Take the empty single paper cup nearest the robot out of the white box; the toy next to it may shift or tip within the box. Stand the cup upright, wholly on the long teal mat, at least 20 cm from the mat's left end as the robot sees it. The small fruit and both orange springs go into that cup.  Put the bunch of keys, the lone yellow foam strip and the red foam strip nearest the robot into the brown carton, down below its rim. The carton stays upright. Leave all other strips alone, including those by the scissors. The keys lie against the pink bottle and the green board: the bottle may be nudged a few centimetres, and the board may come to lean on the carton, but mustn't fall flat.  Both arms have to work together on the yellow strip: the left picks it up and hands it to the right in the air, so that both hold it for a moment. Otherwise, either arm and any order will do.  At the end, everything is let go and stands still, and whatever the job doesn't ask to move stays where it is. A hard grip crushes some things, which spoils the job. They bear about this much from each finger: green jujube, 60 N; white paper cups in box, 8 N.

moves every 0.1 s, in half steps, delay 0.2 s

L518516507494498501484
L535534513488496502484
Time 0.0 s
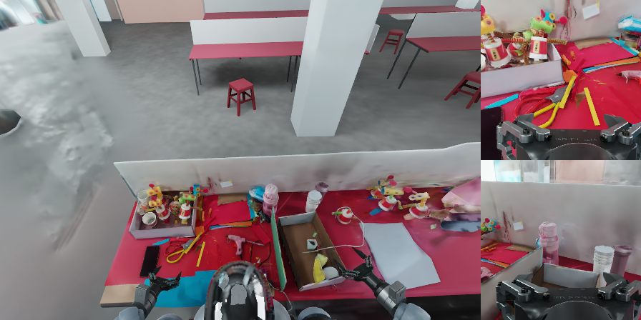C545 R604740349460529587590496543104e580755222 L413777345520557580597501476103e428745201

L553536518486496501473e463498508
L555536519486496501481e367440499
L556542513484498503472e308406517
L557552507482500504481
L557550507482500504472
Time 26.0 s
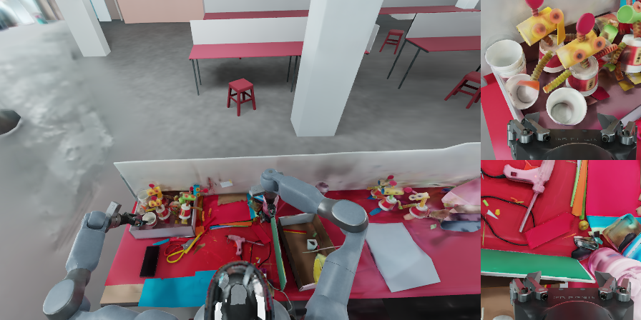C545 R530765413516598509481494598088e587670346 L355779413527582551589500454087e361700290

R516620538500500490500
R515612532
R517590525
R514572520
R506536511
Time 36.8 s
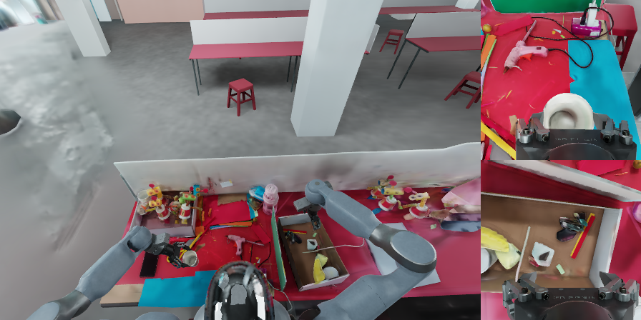C545 R583757392511599509470494595094e621662311 L439778350557582500499500400072e357695273

L604530411500526498500
L566548443498514498500
L533562471498506498500e506536517
L505554493e504530507
L504536497
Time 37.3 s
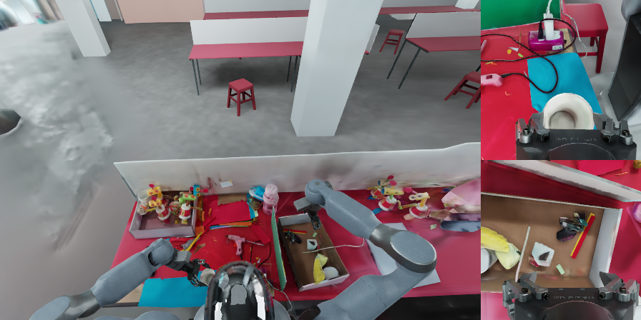C545 R583757392511599509470494595094e621662311 L458788334556582491484500401072e358698277

L501518504500500500517
L500508502500500500517
L500504500500500500513
hold
hold
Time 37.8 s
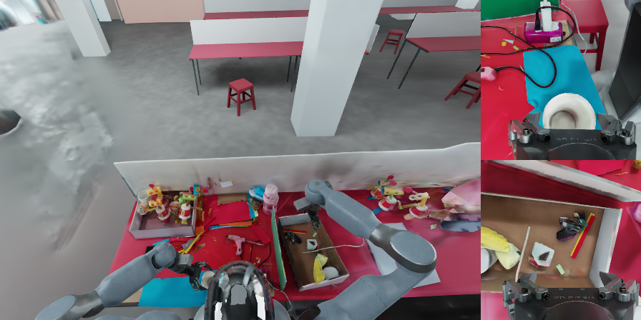C545 R583757392511599509470494595094e621662311 L458792334556582491484500401088e358701278

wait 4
L498464502
L497428505
L522428548506498501500
L548452586509496502500
L569480608508496500500
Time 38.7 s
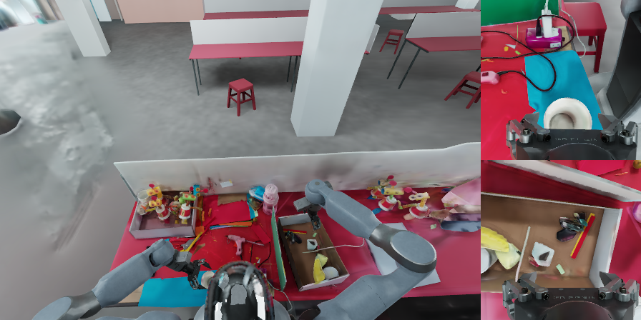C545 R583757392511599509470494595094e621662311 L459784337556583492485500401089e360702281

L566498621511494502500
L566512623509494504491e554574603
L567514625509492504491e564570601
L572516620508492500484
L566520621509492502489
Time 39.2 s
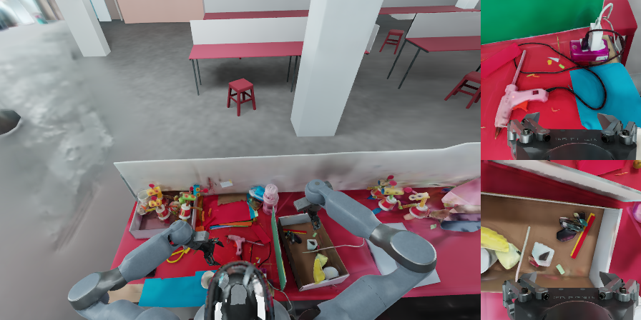C545 R583757392511599509470494595094e621662311 L479784368554584501489508401080e372716306

L564520624509492504485
L566520623507492505490
L564518624507492503485
L562520624509492502489
L560520620509492504485
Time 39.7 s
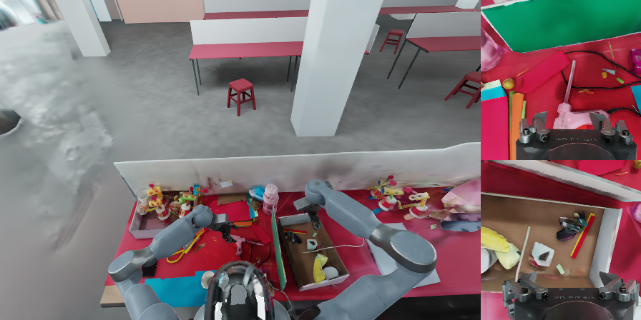C545 R583757392511599509470494595094e621662311 L495788395552585509493515401061e390724326

L559520617507492505490
L549516598505492503489e589508547
L533514581505492503493e574508534
L515506544
L503500516
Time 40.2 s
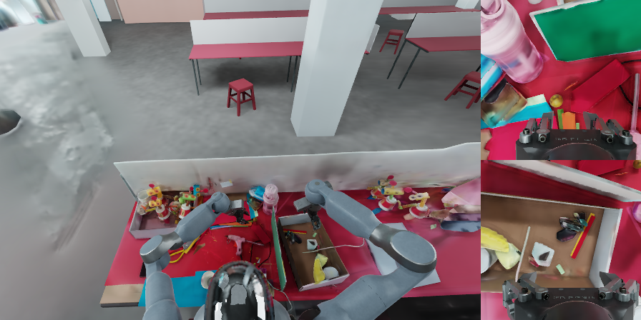C545 R583757392511599509470494595094e621662311 L509793420549586518498521402043e410726339

L497494507
L499494504
L499494504
L499494504
L498496502
hold
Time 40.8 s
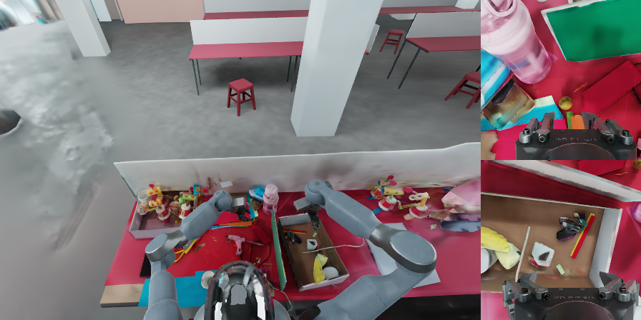C545 R583757392511599509470494595094e621662311 L510793422548586518499521402042e415727341

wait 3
L515524505
L529548512
L537562509
L532566508
L522554508
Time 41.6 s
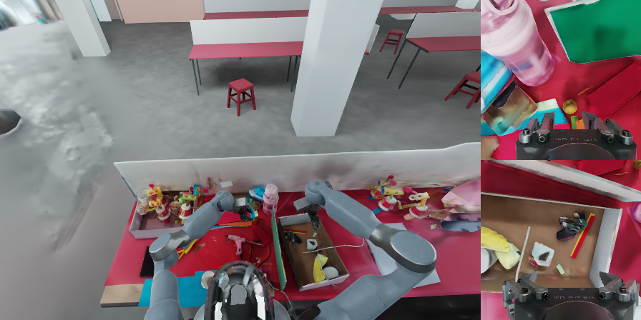C545 R583757392511599509470494595094e621662311 L515801425549585519499522402042e420728342

L517544505
L508524500498500500474
L504512497498500500474
L504506497500502500481
L504506497500502500491
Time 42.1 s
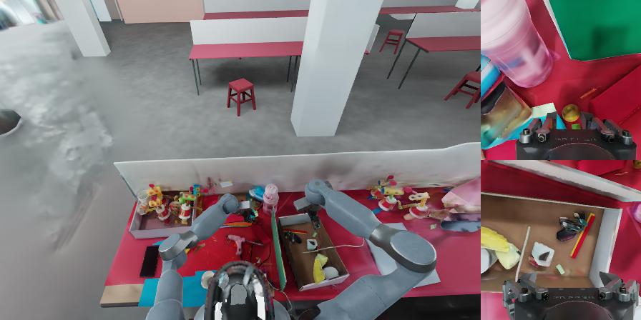C545 R583757392511599509470494595094e621662311 L518807426549585519499522402026e425731342

L503486495500500500491
L503464495500500500491
L505444497
L504434499
L505460497
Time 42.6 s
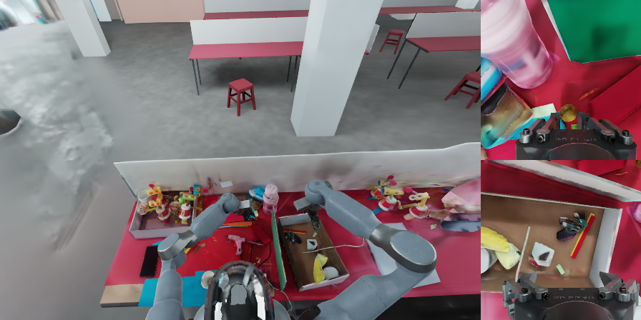C545 R583757392511599509470494595094e621662311 L518802426548586519499522402026e424729343

L504486497
L503502495
L503504495
L503504495
L503504495
L501504496
L502502498
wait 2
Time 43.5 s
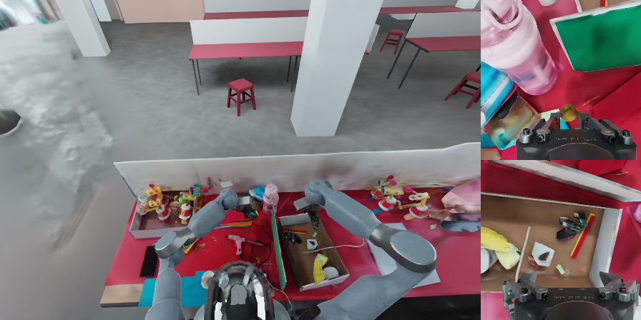C545 R583757392511599509470494595094e621662311 L518796426549585519499522402026e421727343

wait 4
L483480475498504502490
L465458448498506502490
L448436427501508504490
L445428409501510504490
L444434395502514502490
L437448391502514502490
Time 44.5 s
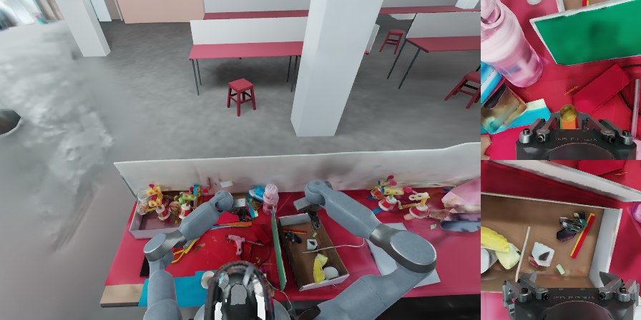C545 R583757392511599509470494595094e621662311 L508788412546587515494519402026e408724338

L431470384500512502490
L435482381499512504490
L432488379499514504490
L433488381500514502490e421492416
L428490380500512502490e424488408
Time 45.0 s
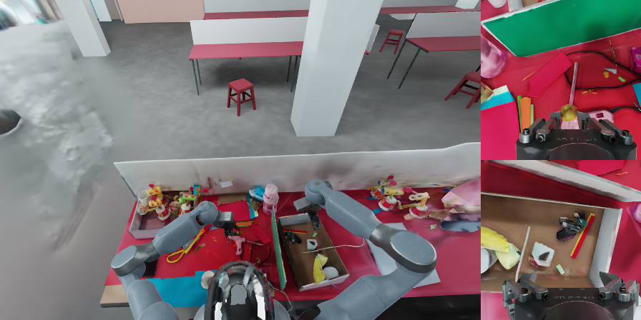C545 R583757392511599509470494595094e621662311 L490781384545589510484518403026e384719322

L431490382499512504490
L431490382499512504490
L429490384501512504490
L429490382501512504490
L431490384501512504490
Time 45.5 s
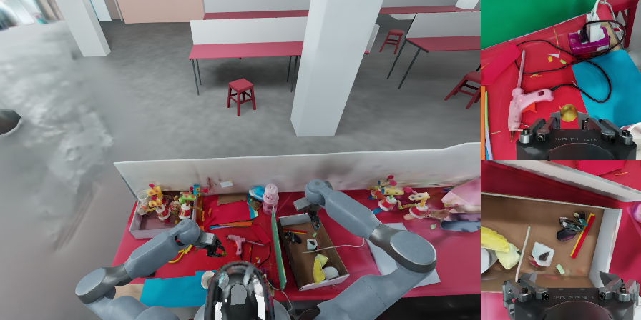C545 R583757392511599509470494595094e621662311 L468779353542591504474516405026e366711296

L442514398500510502490
L454540414498508502490
L480562451
L501572487
L511564504
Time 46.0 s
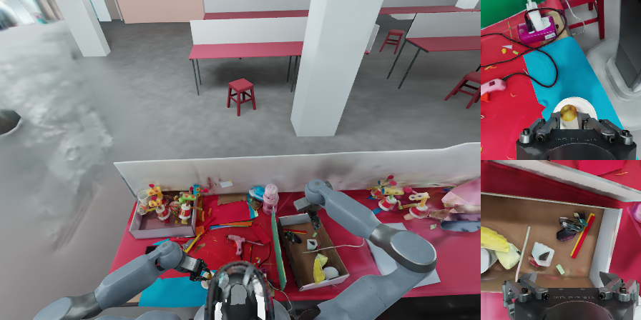C545 R583757392511599509470494595094e621662311 L457785334540592501467515407026e359702278

L507554503
L503528504502500500514e504522501
L500510500500500500508e501514496
L500500502500500500505
hold
